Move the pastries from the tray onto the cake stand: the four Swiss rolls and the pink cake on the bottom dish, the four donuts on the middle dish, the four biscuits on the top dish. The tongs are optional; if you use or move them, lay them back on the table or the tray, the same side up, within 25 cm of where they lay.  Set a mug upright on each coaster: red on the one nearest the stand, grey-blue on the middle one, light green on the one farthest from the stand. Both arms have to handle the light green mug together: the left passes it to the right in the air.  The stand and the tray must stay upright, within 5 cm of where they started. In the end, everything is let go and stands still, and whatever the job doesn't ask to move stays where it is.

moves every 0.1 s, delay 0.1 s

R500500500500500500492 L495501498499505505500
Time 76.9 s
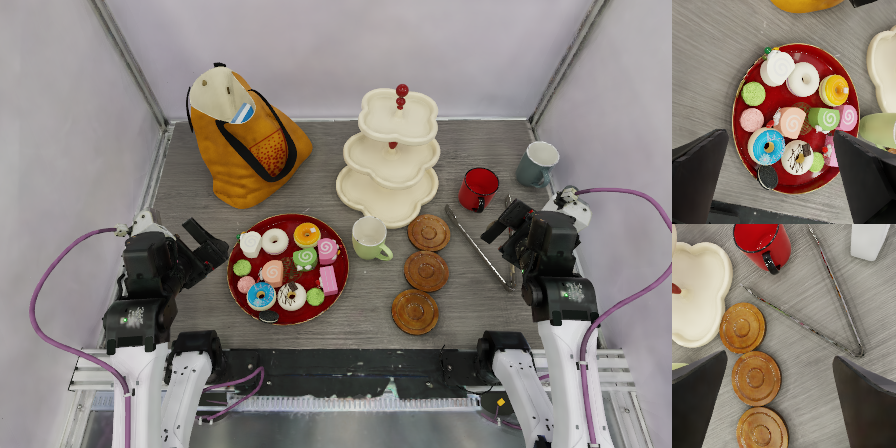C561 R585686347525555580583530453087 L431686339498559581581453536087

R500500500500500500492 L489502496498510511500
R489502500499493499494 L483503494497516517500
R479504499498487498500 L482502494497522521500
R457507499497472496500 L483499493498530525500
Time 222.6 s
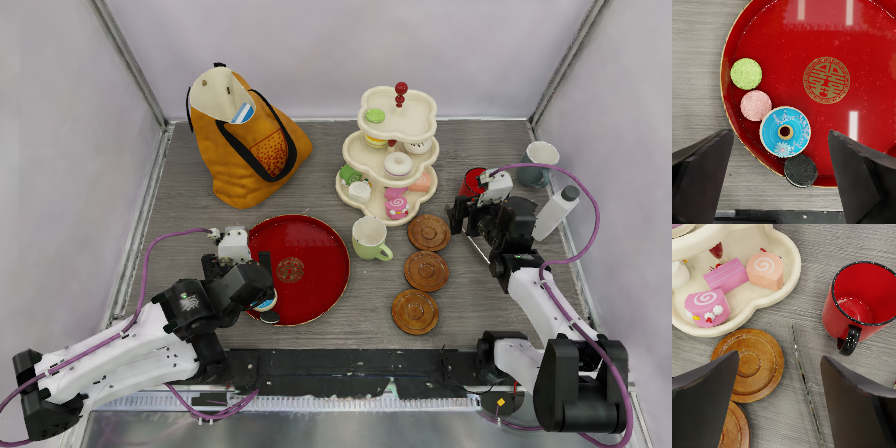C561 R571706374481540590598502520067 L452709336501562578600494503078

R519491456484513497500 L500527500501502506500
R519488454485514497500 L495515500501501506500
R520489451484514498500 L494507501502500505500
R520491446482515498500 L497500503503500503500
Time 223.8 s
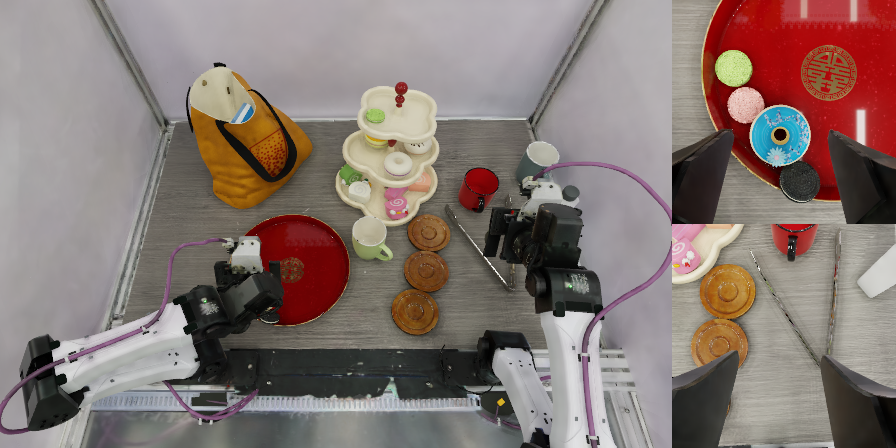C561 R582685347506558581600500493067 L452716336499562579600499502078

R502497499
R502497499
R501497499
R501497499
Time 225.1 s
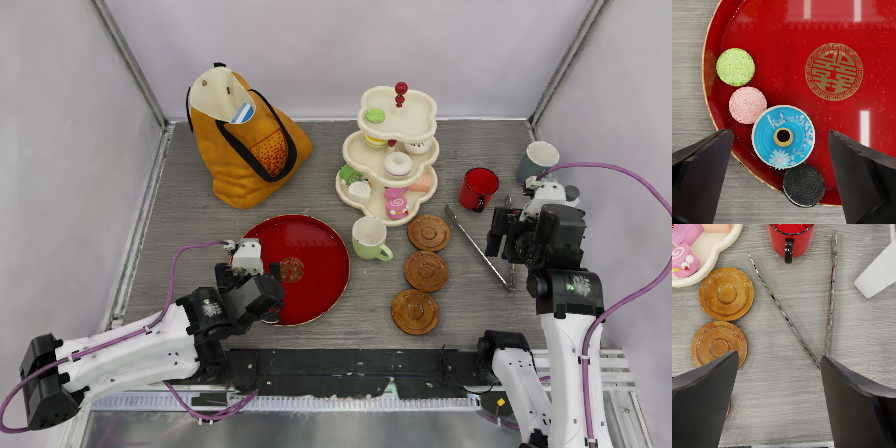C561 R583684347507557582600500491067 L452719335498562578600501502078

L505518501501500497500
L506517502502500496500
L507517502502500495500
L507517503502500495500
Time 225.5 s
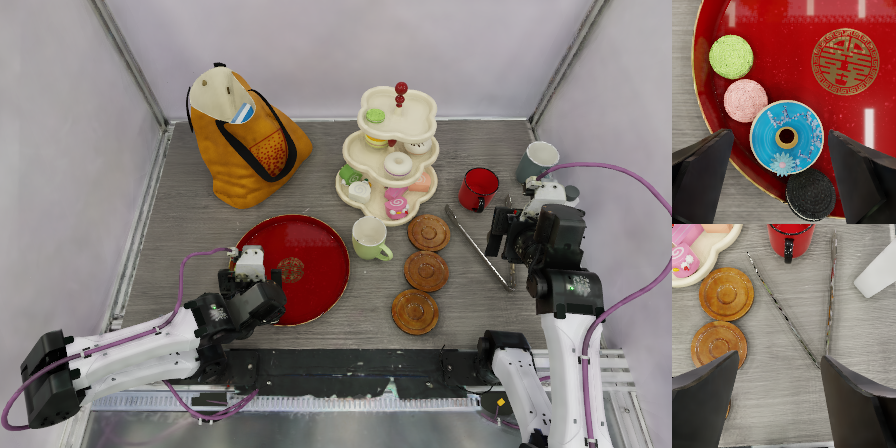C561 R583684347507557582600500491067 L451727335498562578600501502078

L506516502501500497500
L504515501
L504508501
L504503501
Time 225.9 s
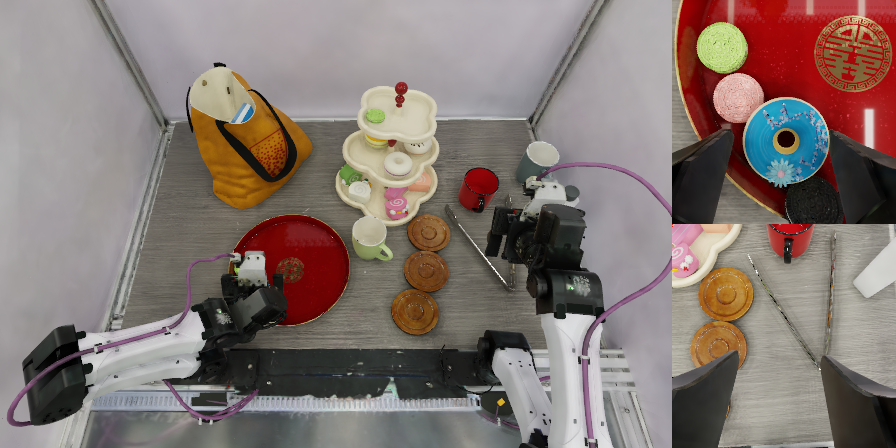C561 R583684347507557582600500491067 L451732335498562578600501502078

L505499502
L504499501
L502499500
hold
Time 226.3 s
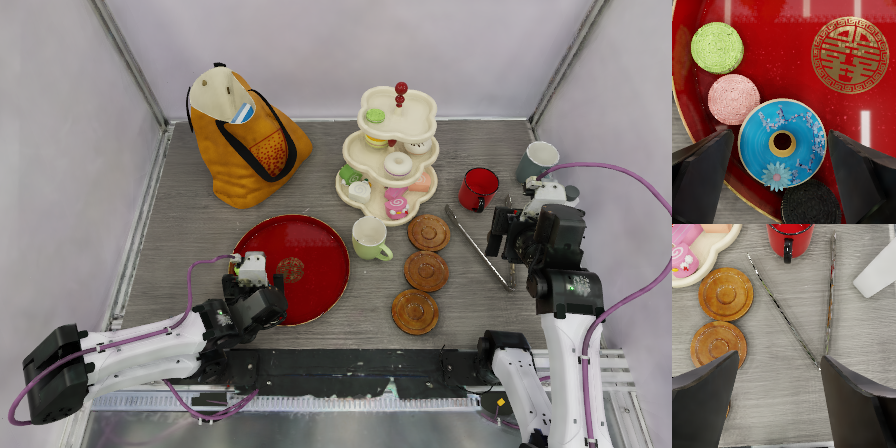C561 R583684347507557582600500491067 L452733335499562579600499502078

hold
L501500500499500500468
L500500500499500500468
L500499500499500500477
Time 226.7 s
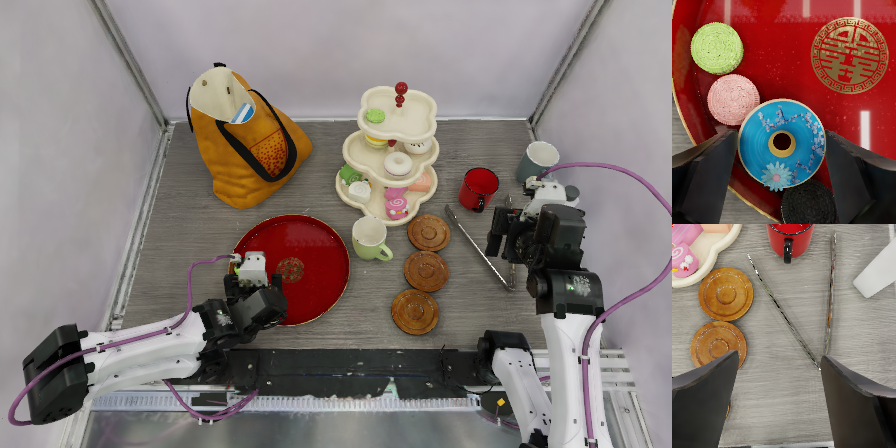C561 R583684347507557582600500491067 L452733335499562579600499502062

L500499500500500500486
L500499500500500500486
L500499500500500500486
L498490499499500501490
L496481498498500502490
L491466495497499505490
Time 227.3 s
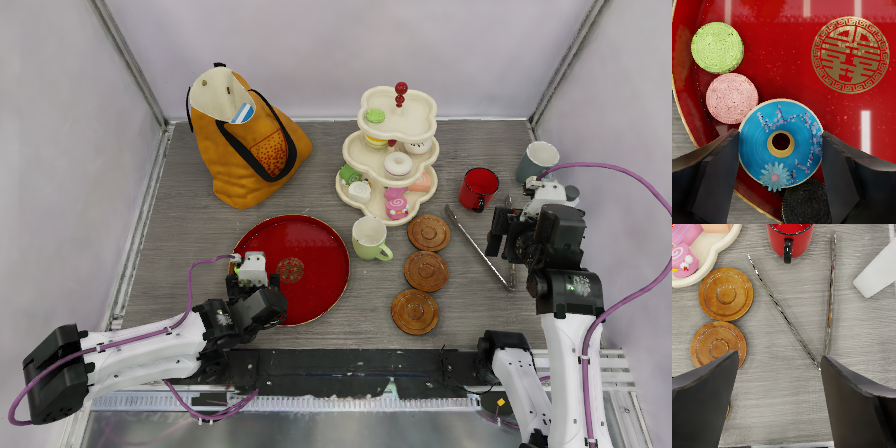C561 R583684347507557582600500491067 L451732335498562578600500502062

L487454493496499507490
L500448503498506505490
L513449514500513503490
L535453533506524500490
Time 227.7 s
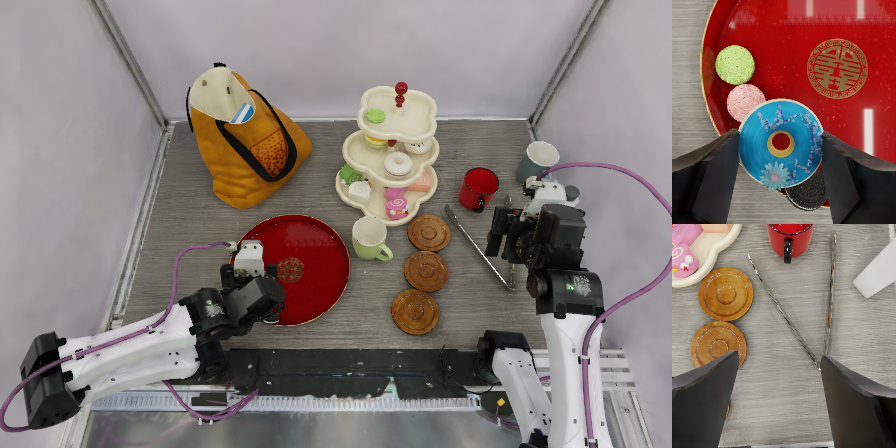C561 R583684347507557582600500491067 L452716337500562579600502499061

L554452549512533497490
L568451562516541495490
L576448569519545494490
L577446573519546492490
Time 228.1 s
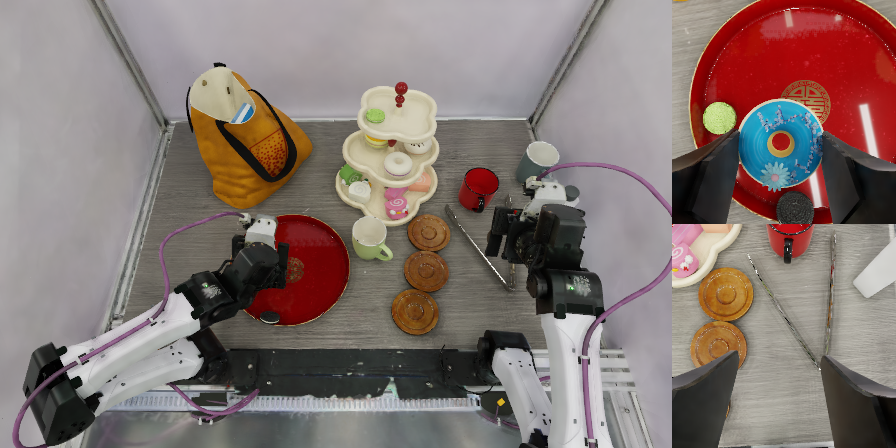C561 R583684347507557582600500491067 L463709350519559579597503475061

L576445573519546491490
L572448571516545491490
L568449568515544490490
L566454564512543490490
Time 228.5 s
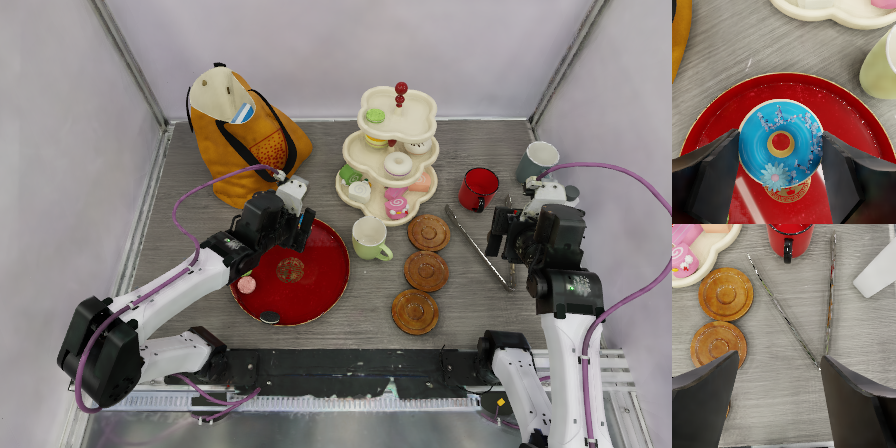C561 R583684347507557582600500491067 L479702372546554570583501444061

L562461559509543491490
L557465553506540491490
L551468548504537491490
L541472539503531492490
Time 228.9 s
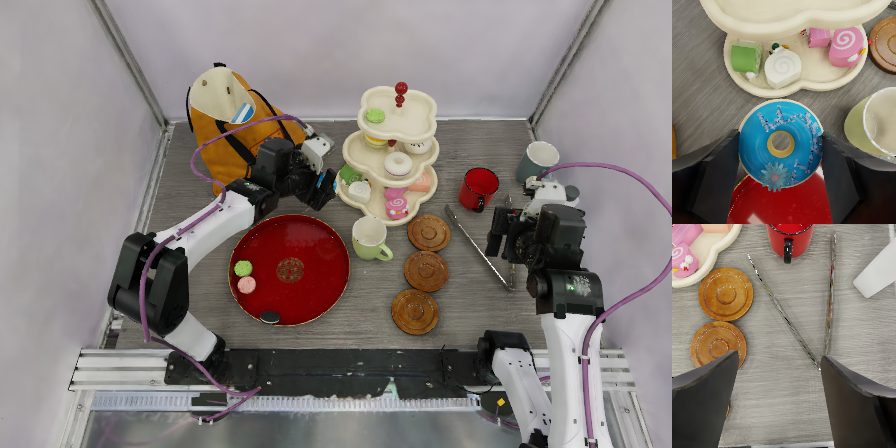C561 R583684347507557582600500491067 L495695393570548553561498421061

L533477533502525493490
L523479529503516495490
L515478529505508495490
L509481519505504496490
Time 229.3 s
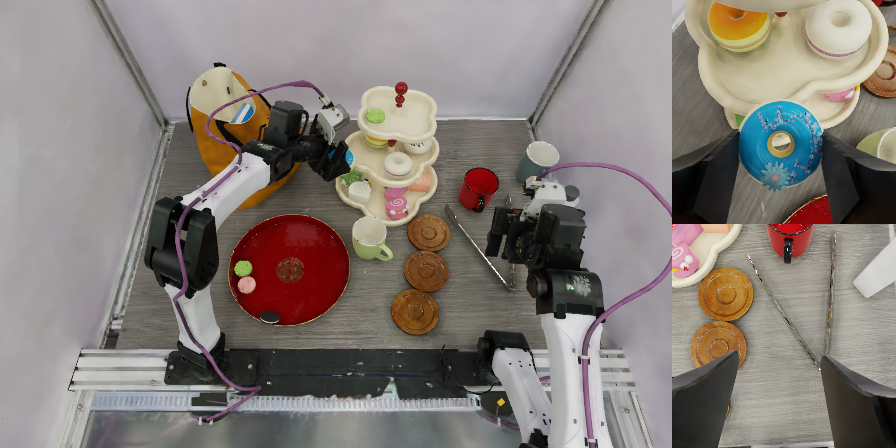C561 R583684347507557582600500491067 L502691405578545543549497413061

L505485509504503496490
L503487503503504497490
L503488502503504497490
L503488502503504497490
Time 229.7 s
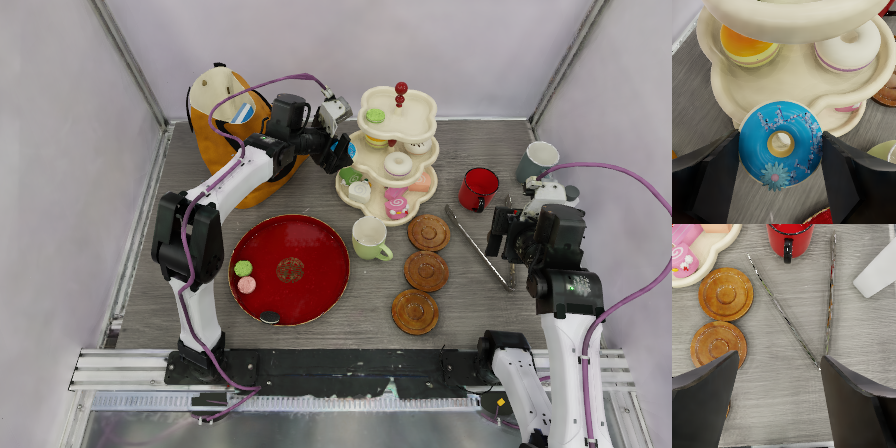C561 R583684347507557582600500491067 L503690407578544544550498413061

L503488502503504497490
L503489502503503497490
L503493501502503498490
L502497500
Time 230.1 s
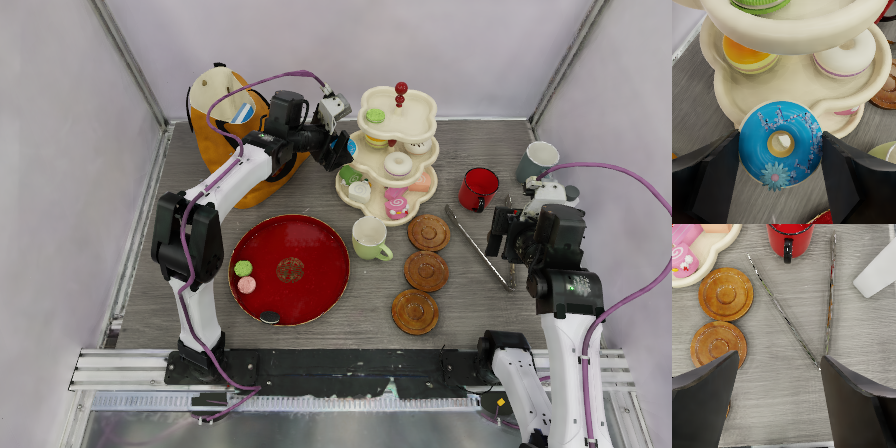C561 R583684347507557582600500491067 L503688408580542542548498412061

L502498501
hold
hold
hold
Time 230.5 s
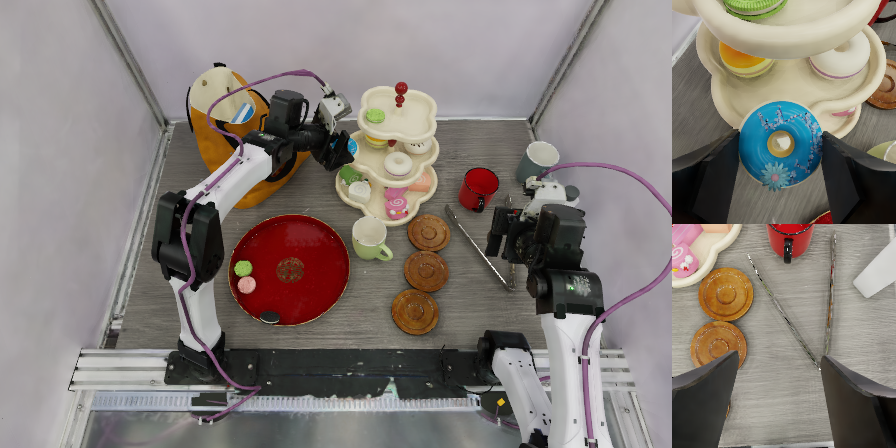C561 R583684347507557582600500491067 L504687407581541541546498411061

hold
L508504506499499502490
L517509510498498503490
L526513514498498504490
L530520512496497504490
L529523506496498503490
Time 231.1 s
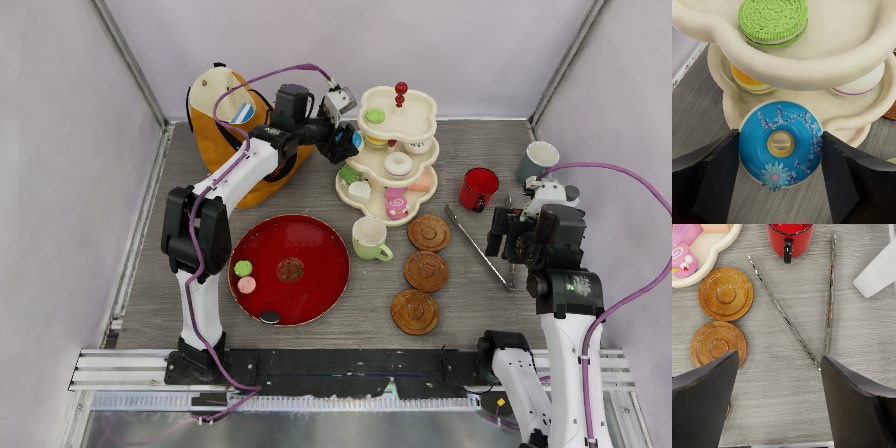C561 R583684347507557582600500491067 L509688414581540542546501411061

L524522505497498502490
L514521502497497502490
L510518503498497501490
L507511501498497501490
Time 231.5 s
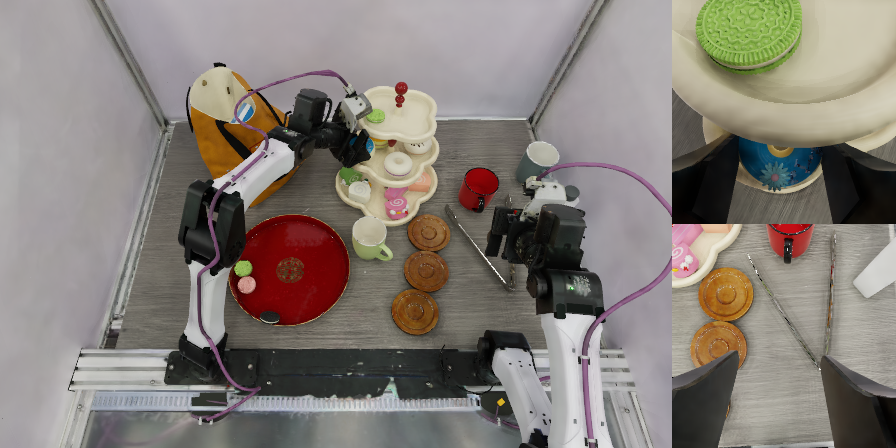C561 R583684347507557582600500491067 L514695415581543541545500411061

L506508499498497501490
L505506497497497501490
L505505497497497501490
L504504497497497500490
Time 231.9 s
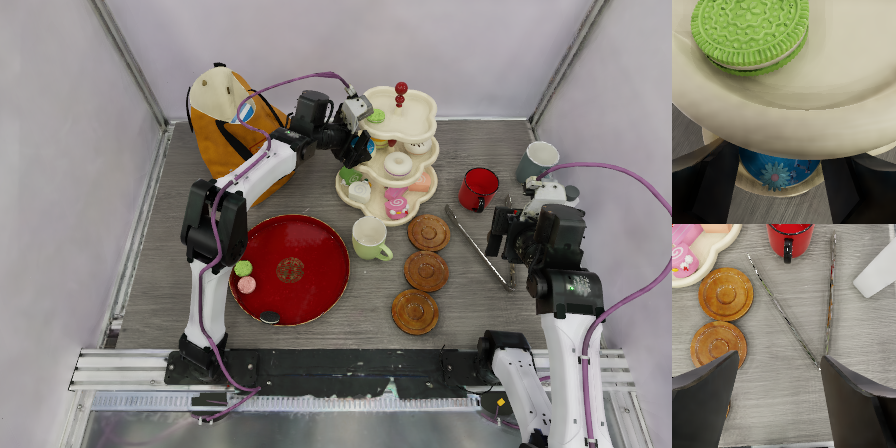C561 R583684347507557582600500491067 L514696415581543541545500411061

L504504497498497500490
L504504497498498500490
L503504497
L501504498
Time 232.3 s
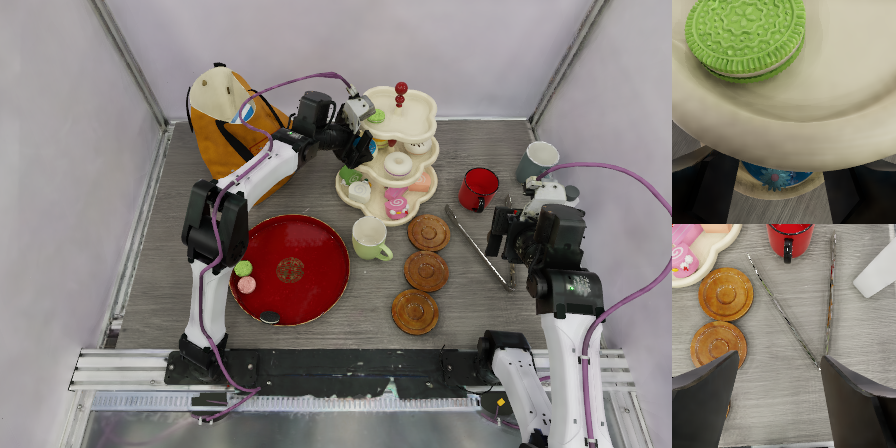C561 R583684347507557582600500491067 L516696415580543542547499412061

L499504499
L498503499
L498504499
L498503499
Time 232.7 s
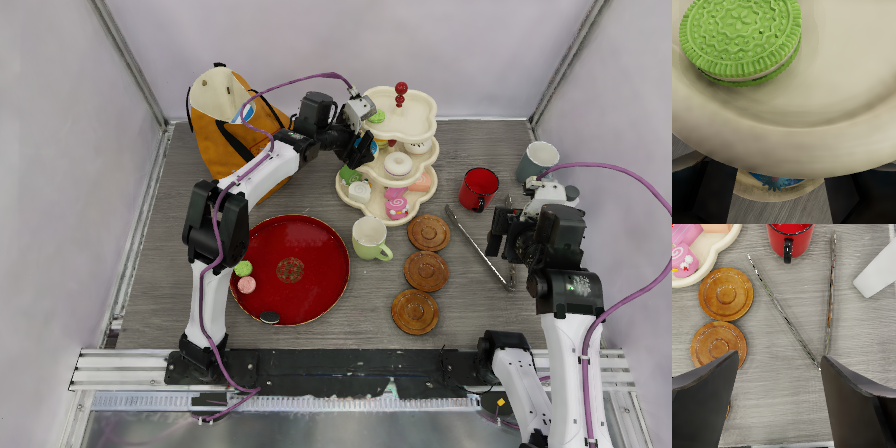C561 R583684347507557582600500491067 L516696415580543542547499412061

L499502499
hold
hold
hold
R500500500500500500482 L499500500500500501522
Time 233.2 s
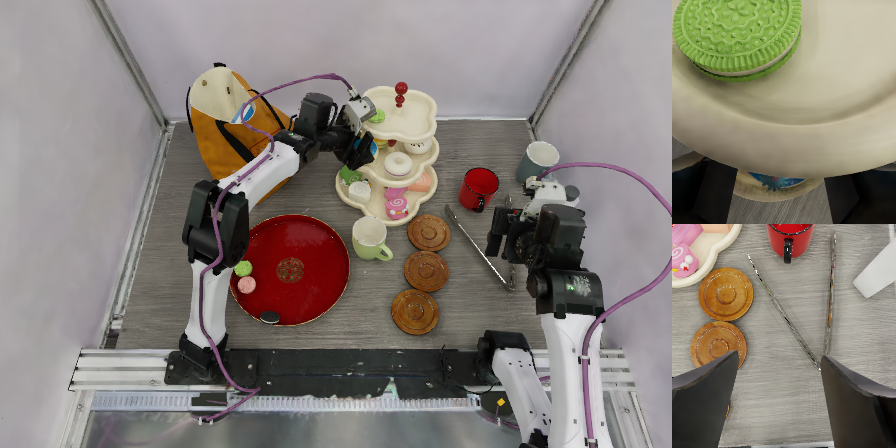C561 R583684347507557582600500491067 L516697415580543542547499412061

R500500500500500500482 L499500499500500501522
R500500500500500500487 L499500499500500501519
hold
L499499498
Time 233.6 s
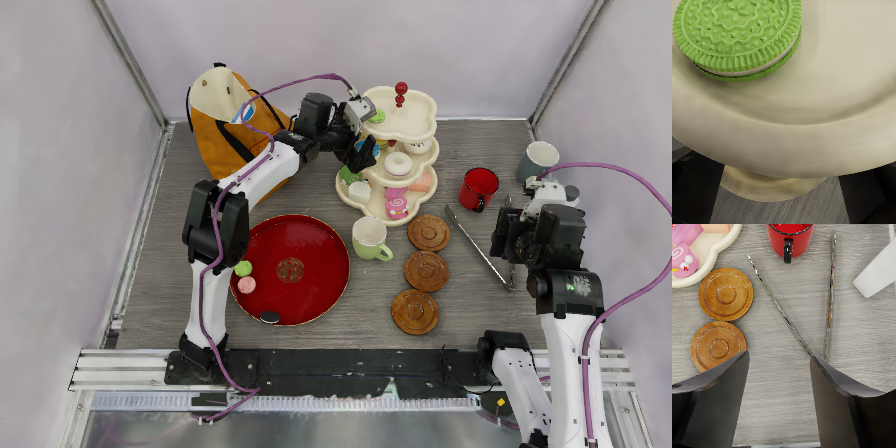C561 R583684347507557582600500491050 L516697415580543542547499412082

L498498497
L494491495499500501500
R500499501 L490485492
L476476482500502500500
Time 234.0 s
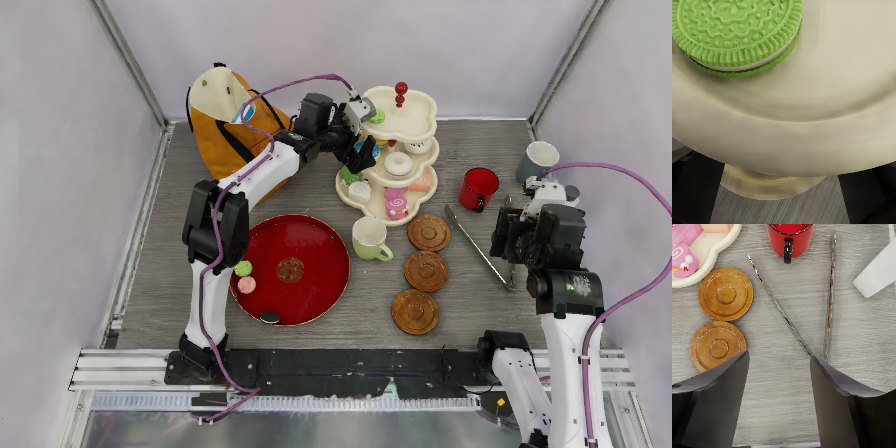C561 R583684347507557582600500491050 L515698414579546541548497412082

L463465474502504499500
L449460470503497499500
L441460474505490499500
L433470467503479501500
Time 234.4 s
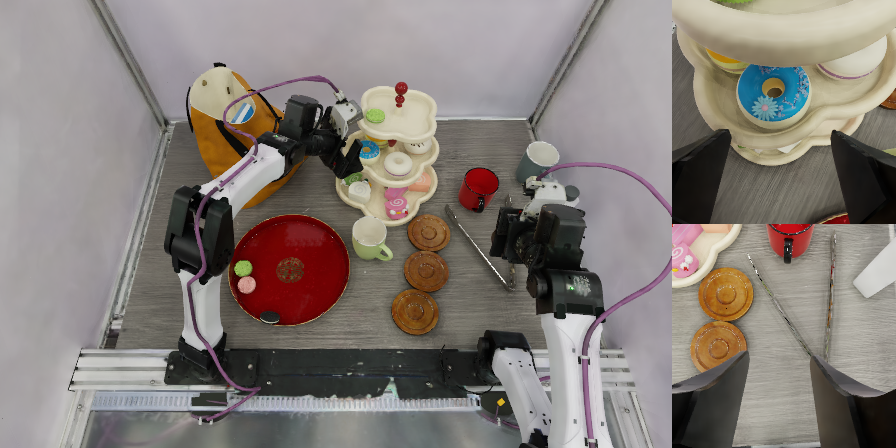C561 R583684347507557582600500491050 L503693406577547543551496414082

L427480461501471503500
R491500500500499501500 L420489451498468504500
R482502499499498501500 L417492447497467504500
R471504499498496501500 L416496444495467504500
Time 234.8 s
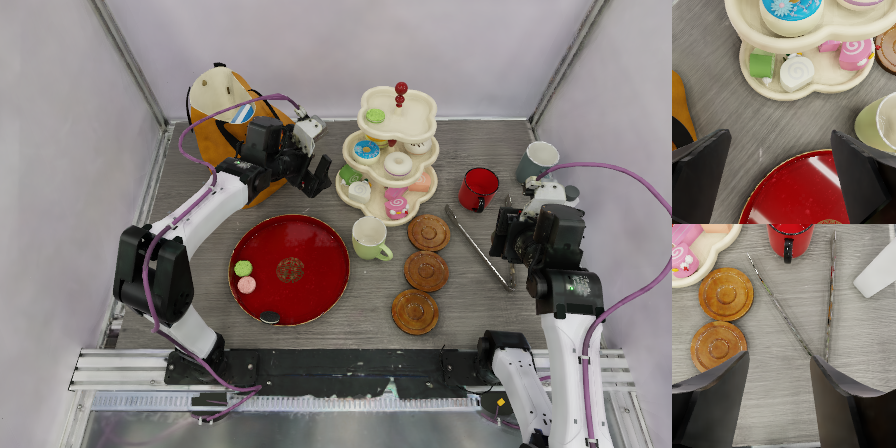C561 R581684347505557582600500493050 L481690390561552559570499429082

R467506498498497501500 L417502440492468505500
R467507499498499501500 L420506437490469505500
R466508500497501501500 L420511434488470505500
R459510502497499501500 L424514430487472504500
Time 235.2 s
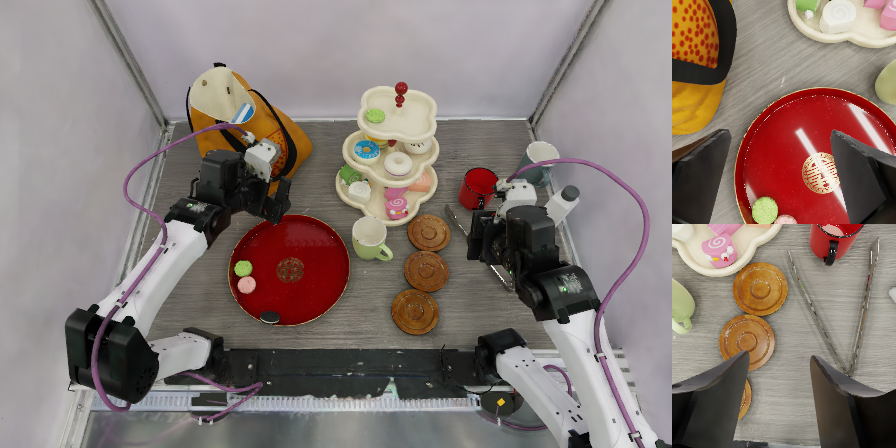C561 R568685346496558582600501505050 L460689374542556571586500449082

R452509503498497502500 L428515428486475503500
R435507503498491503500 L437514431487479501500
R421504504499487505500 L445513435488483499500
R409504504499481504500 L456510446491488499500
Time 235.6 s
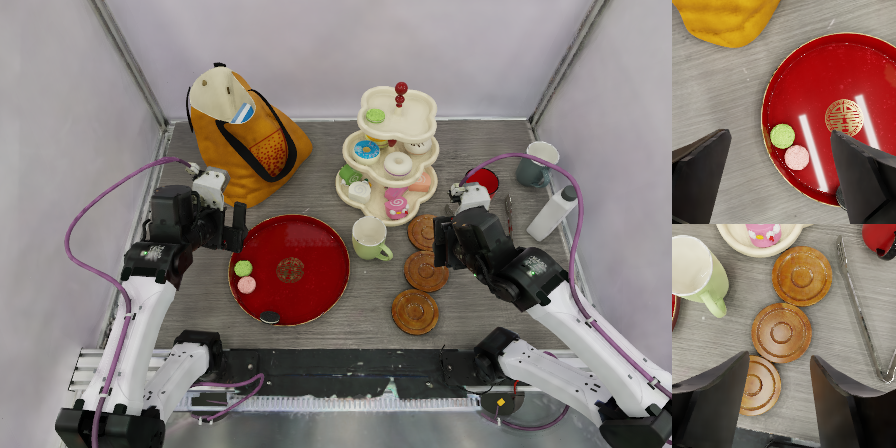C561 R550691345486564575598500518050 L437689355520562576597499475082

R403504502499478504500 L466507456493493498500
R404505500499476503500 L475505465495496498500
R404505497498475502500 L479502472497498498500
R405508495497474501500 L484498476500500499500
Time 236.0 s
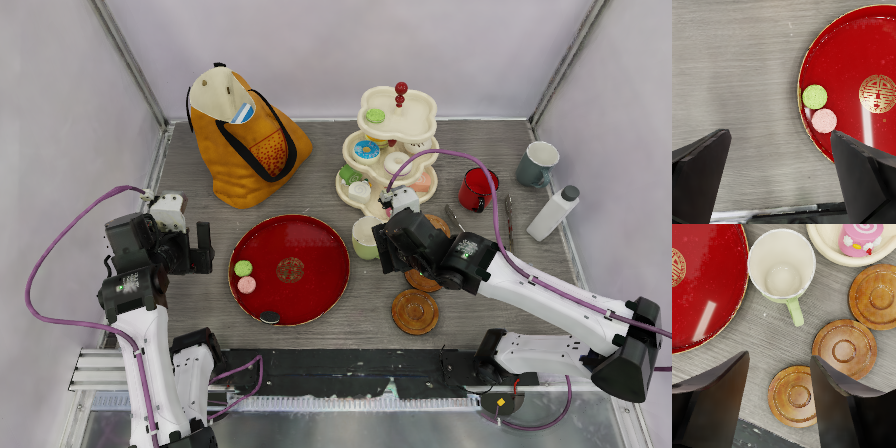C561 R518696345468569565590501544050 L420690341504566575600498496082

R407510492497472499500 L486493478502501500500
R410512491496472497500 L482489484503497501500
R413514489496471495500 L476486490503491502500
R416516488495471493500 L485488496503495501500
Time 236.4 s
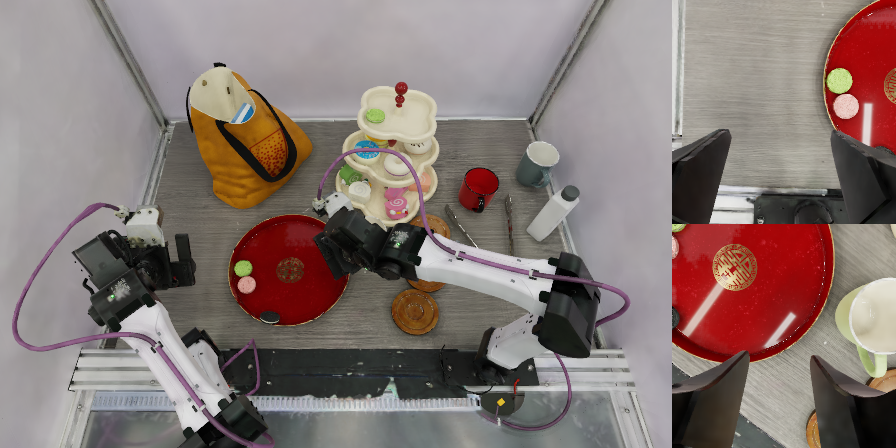C561 R494701343457574553578501562050 L412691335496566575600499507082

R419518486495471492500 L494491501
R427519485495473490500 L502492503502503500500
R436521484494474489500 L504492503502504500500
R449520485495478488500 L504492503502503500500
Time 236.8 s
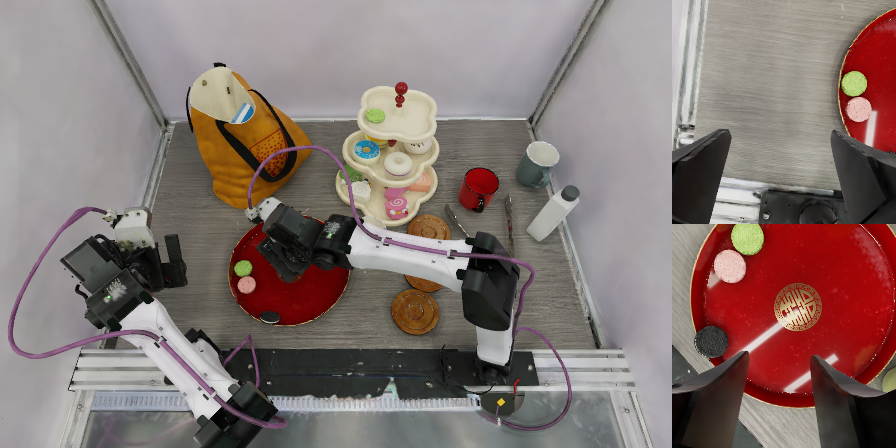C561 R463706342449578536559501581050 L408690334491566575599500512082

R458519486495480488500 L503493502502503500500
R468522486495483488500 L503494502502503499500
R473524485495484488500 L503496502
R470527491498488494500 L503499501
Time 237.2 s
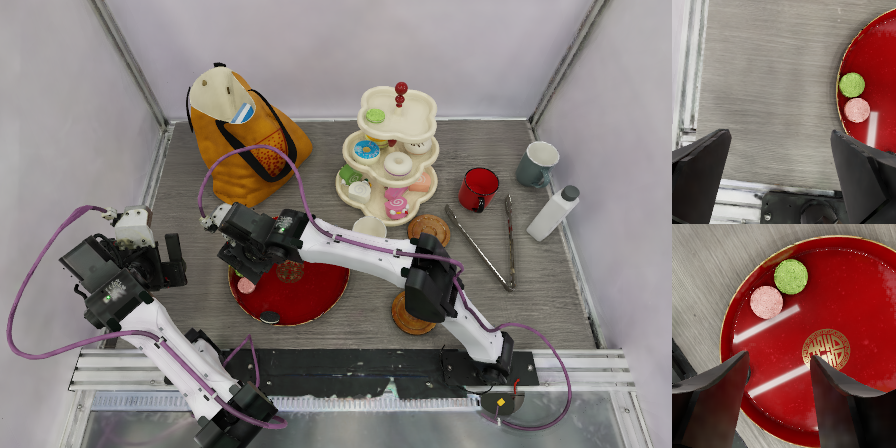C561 R447710342448581527546500589050 L409689335492565576600500510082

R464527496501491502500 L502499501
R479529496500494501500 L501499500
R490527496500497500500
R495516496
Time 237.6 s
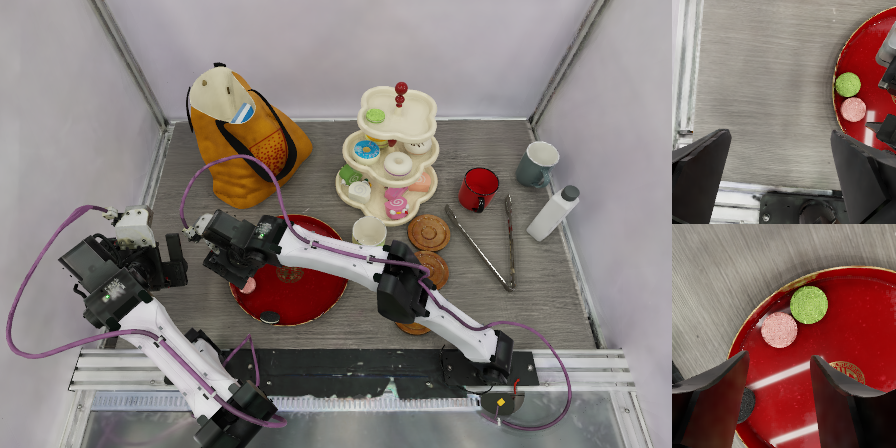C561 R439717342447581525542500591050 L409688335494565576600499509082

R498513495
R500509494
R500508494499497498500
R501509494499497498500
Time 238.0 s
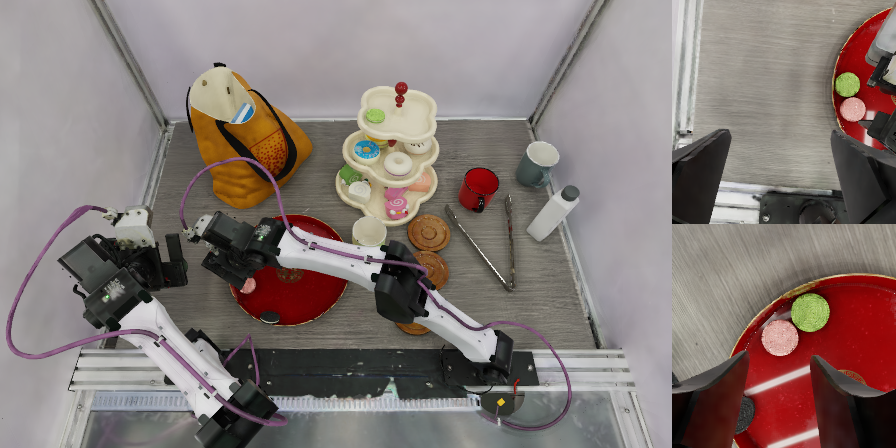C561 R439718343446581525542500591050 L409688335494565576600499509082

R502509494499497498500
R502509494499498498500
R502507494499498498500
R500502496
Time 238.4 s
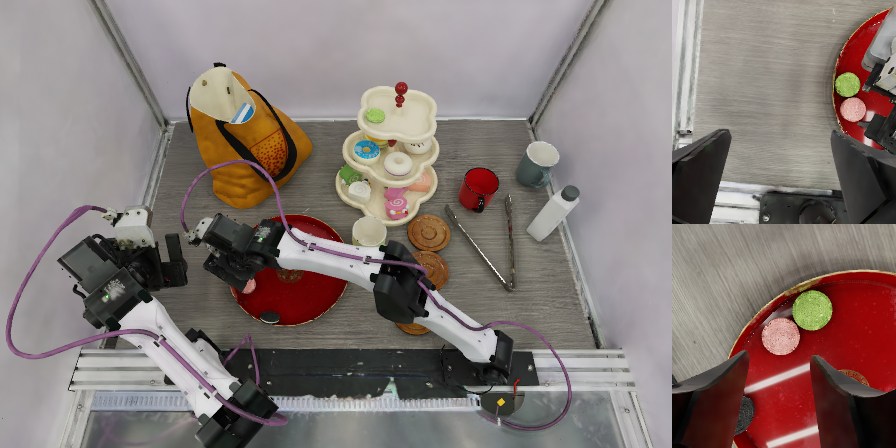C561 R439721341448582524541500591050 L409688335494565576600499509082

hold
hold
hold
hold
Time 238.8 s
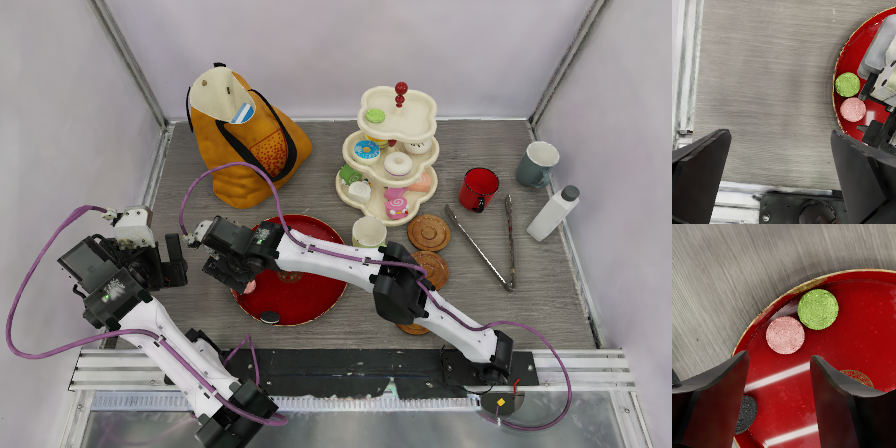C561 R439721341447582523540500592050 L409688335494565576600499509082

R497496506503500507500
R493493510506500514500
R496492507507501516500
R493473505509501519500
R484454507509501521500
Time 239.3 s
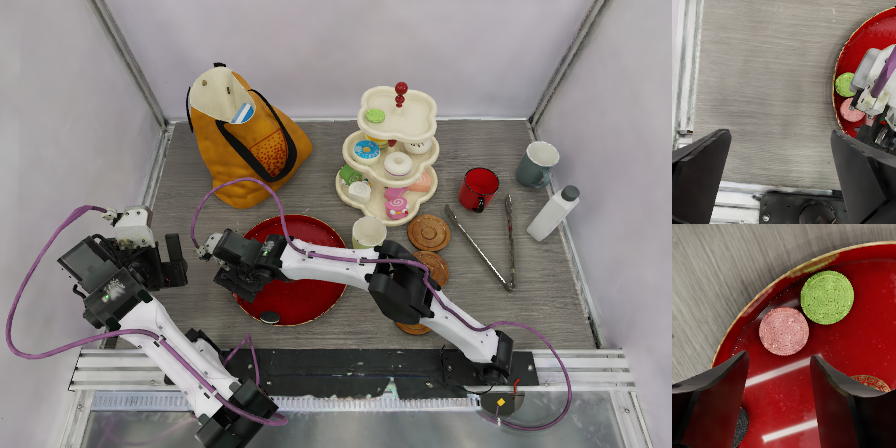C561 R443733339448582523539499592050 L409688335494565576600499509082

R482448510508501519500
R483453510506501515500
R490465507504502510500
R496473505503502507500
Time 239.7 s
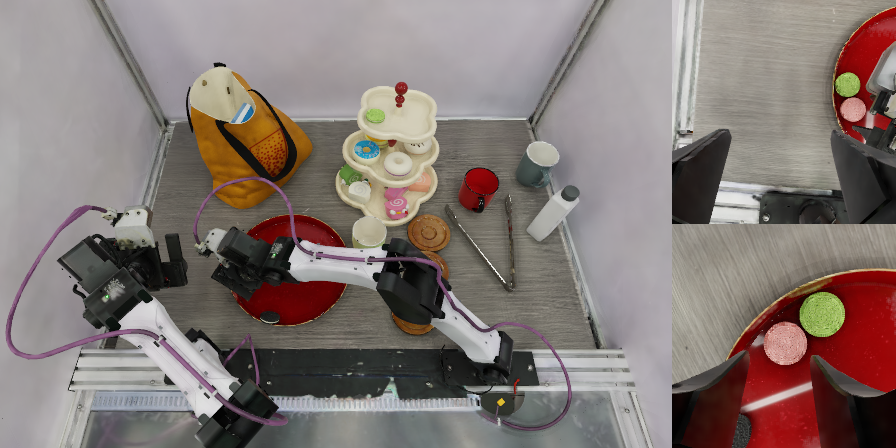C561 R439727340439575526539500592050 L409688335494565576600499509082

R497474505503502506500
R498475505503502506500
R498479504502502504500
R499488504501501502500
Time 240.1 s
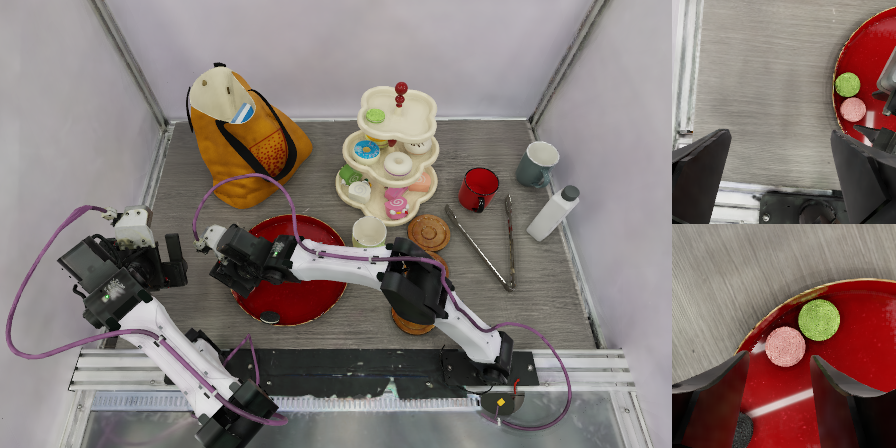C561 R438720341435571528539500592050 L409688335494565576600499509082

R501499502
R501506501
R501506500
R500506500
R500506500
R500505500
R500505500
R500505500
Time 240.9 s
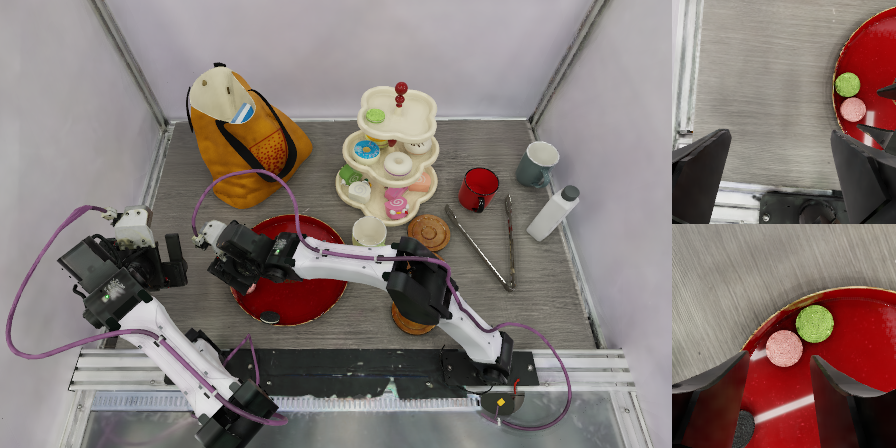C561 R438718341434570528540500592050 L409688335494565576600499509082

R500506500
R500507500
R501508500
R500507499
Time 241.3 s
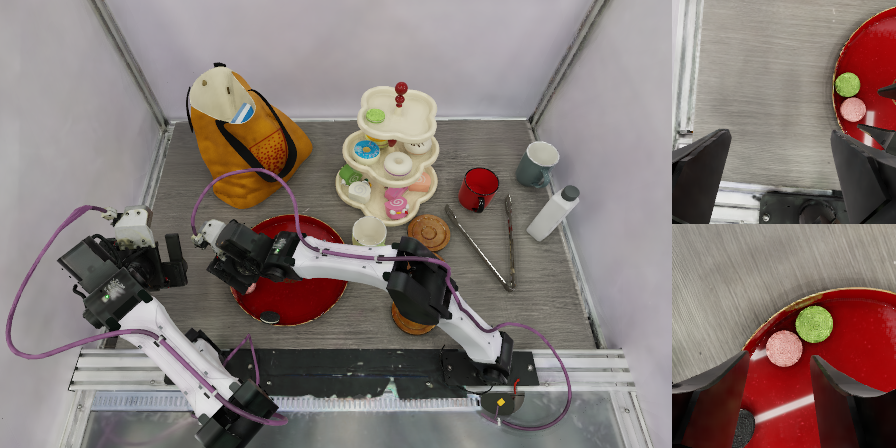C561 R438719341435570528540500592050 L409688335494565576600499509082

R500505499
hold
hold
hold
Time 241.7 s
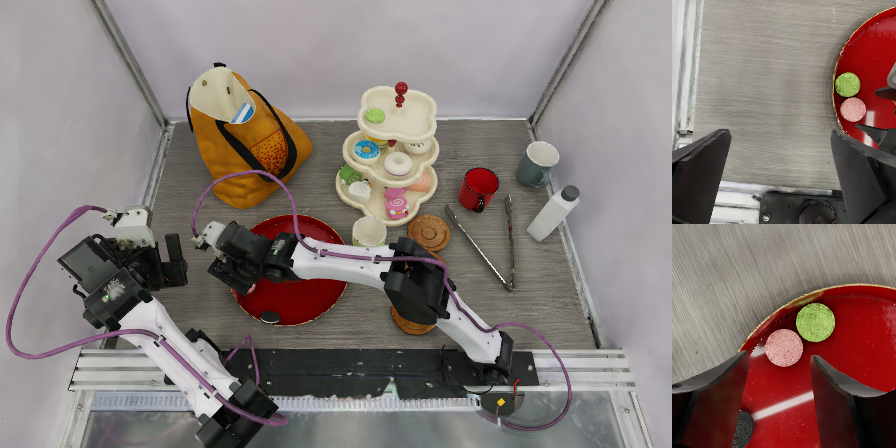C561 R438720341436571528540500592050 L409688335494565576600499509082

hold
R501500502503504506506
R503502504505507511506
R505506506507510516505
R504496507509512520500
R494480507509509521500
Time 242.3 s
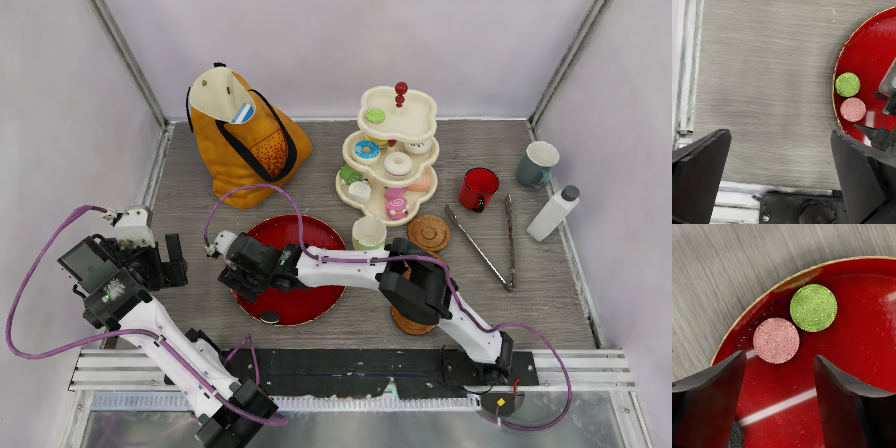C561 R444733342438571533545497589055 L409688335494565576600499509082

R488471506508506520500
R486471503505503517500
R491480501503502513500
R495487499502502509500
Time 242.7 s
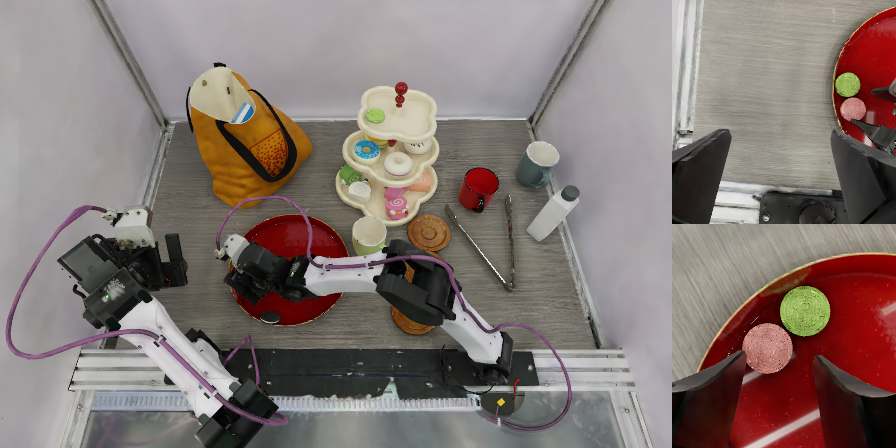C561 R441733343432562539549498587055 L409688335494565576600499509082

R497493499502502507500
R497498499502502506500
R498504498501501505500
R497509499500501503500
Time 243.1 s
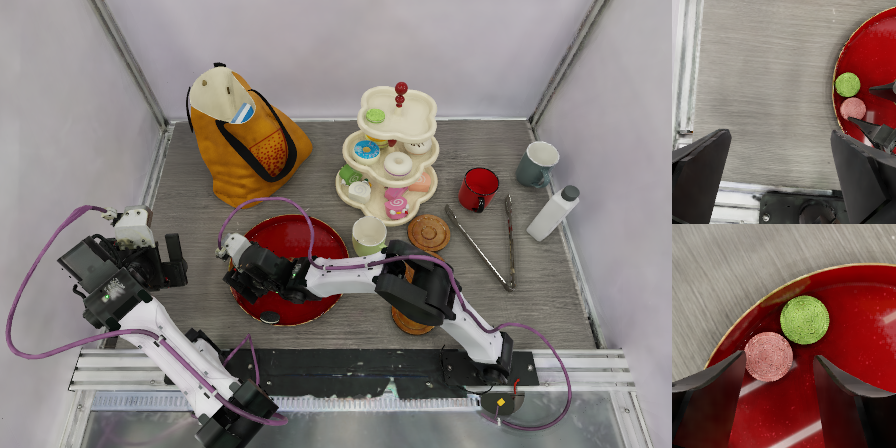C561 R440732344430558541549499587055 L409688335494565576600499509082

R496514499
R498515499
R498512498
R500507498
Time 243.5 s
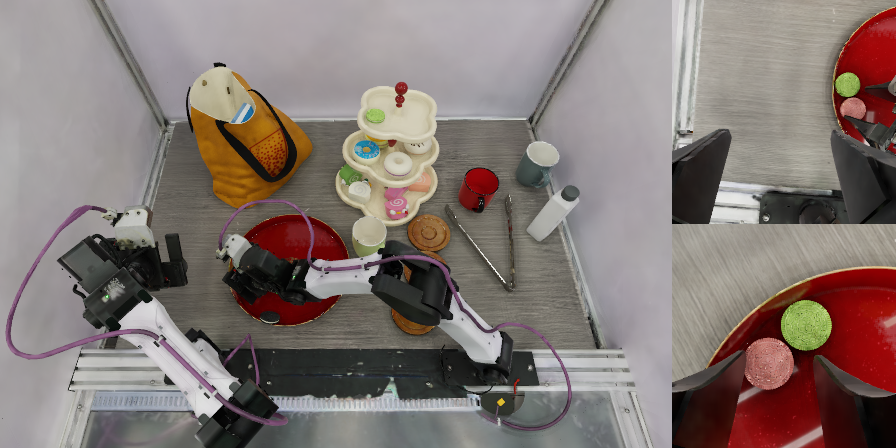C561 R439734345429557541549499587055 L409688335494565576600499509082

R500508498
R501508498
R501508498
R501507498
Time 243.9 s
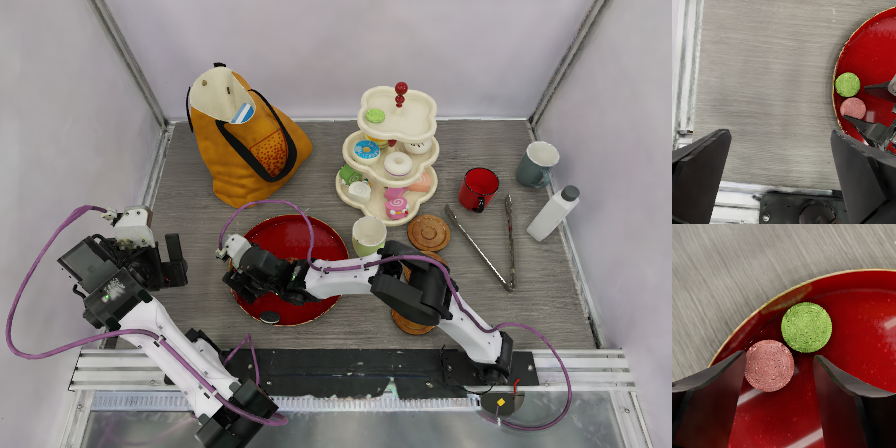C561 R439734345428556541550500587055 L409688335494565576600499509082

R502507497
R503507497
R504507497
R504507497
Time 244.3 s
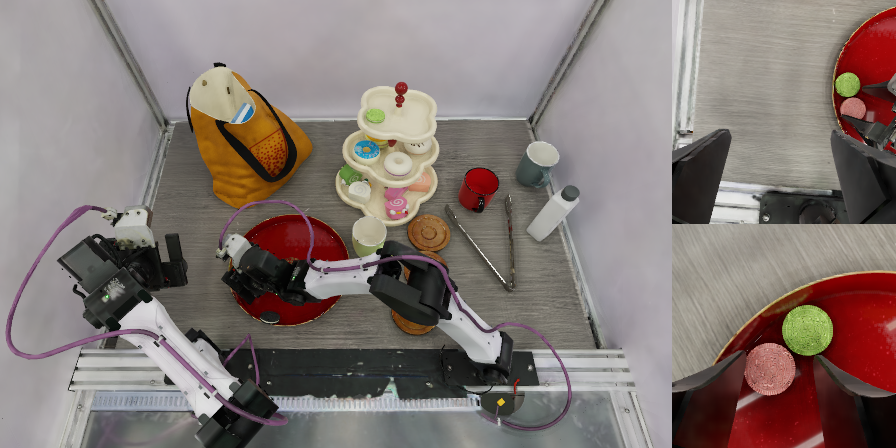C561 R438734345428555542550500586055 L409688335494565576600499509082

R504507497
R504507497
R504507498
R504507497
R504506498
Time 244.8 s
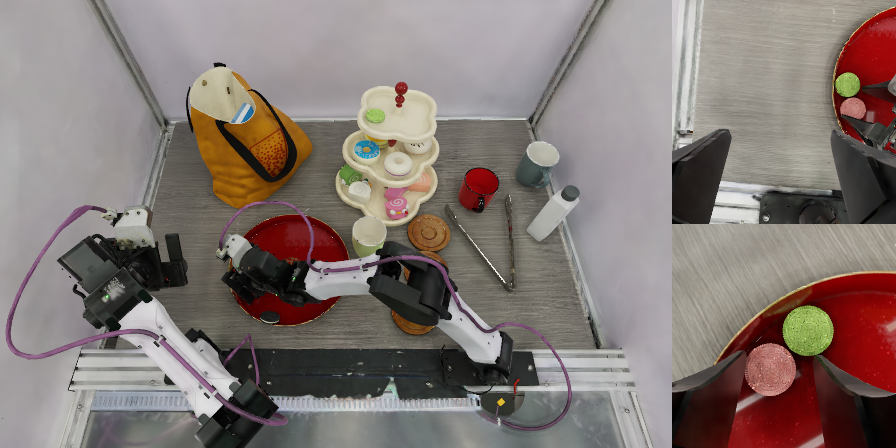C561 R438734345428555542550500586055 L409688335494565576600499509082

R504506498499499497500
R504506498499499497500
R504506498
R504506498499499497500
R504506498
R504506498
R504495498499500497500
R505483498499500497500
R505468498
R505454498
R502448499
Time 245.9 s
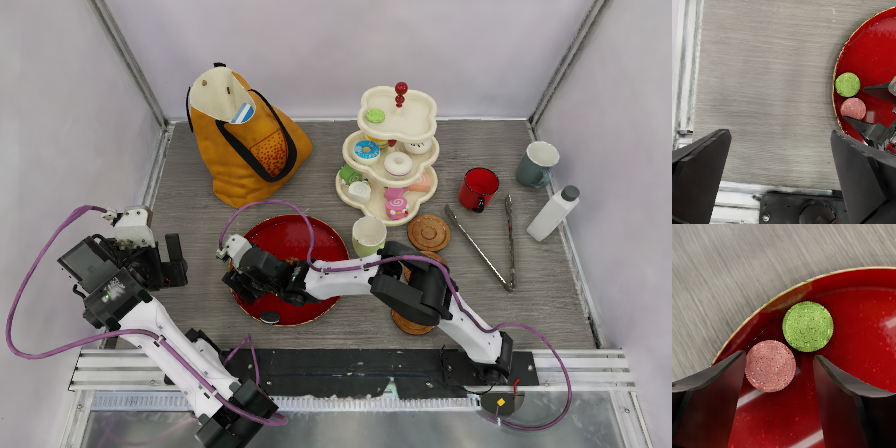C561 R440734344431560541550499586055 L409688335494565576600499509082

R496442502502500503500
R489442505503500508500
R480434509505500514500
R475431510506500517500
